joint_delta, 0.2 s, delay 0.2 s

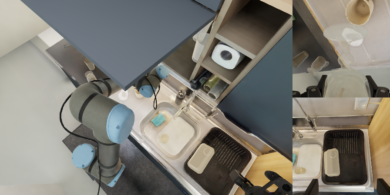R joints -73 -55 -112 -78 84 15, 375 -315 612, 46 2 -89, 0 -100 -1, 88. L joints -75 -111 -109 -54 127 39, 512 423 291, -20 55 -81, -49 -77 -41, 61. Camera 133 -41 1290, 32 30 -90, 68 -73 0

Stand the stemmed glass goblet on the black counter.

L635243744363644590460
